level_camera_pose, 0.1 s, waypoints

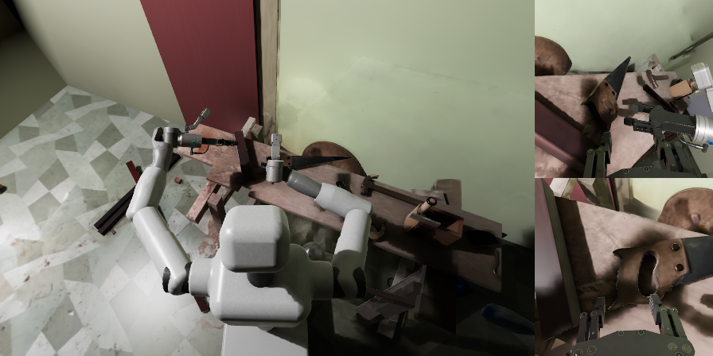R 8 1047 714, -5 77 64, 100 8 -2, 54. L -155 947 756, 92 35 18, 39 -75 -54, 51. Camera 1145, -1 85 52, 100 1 0
R502762429495577564600508498054 L461737439592535518539425446051

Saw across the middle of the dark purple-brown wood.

R500768428511571569599500483054 L461737439592535517539426446051
